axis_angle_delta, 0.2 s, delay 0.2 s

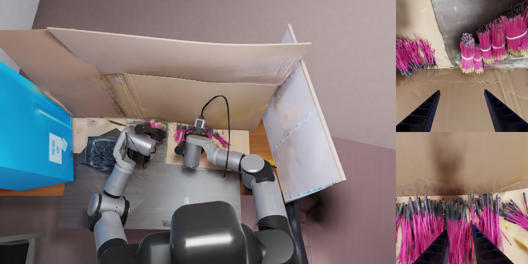R 510 -64 31, 53 -17 -83, -30 -95 0, 33. L 529 149 131, 40 -11 -91, 25 97 -1, 70. Camera 124 -14 1261, 31 -3 -95, -12 -99 -1

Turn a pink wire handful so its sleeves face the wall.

right position: -0.4 0.1 4.4; rotation: 0.29 0.02 0.96 0.2; gripper: 3.4
left position: 0.0 0.0 0.0; gripper: 7.0
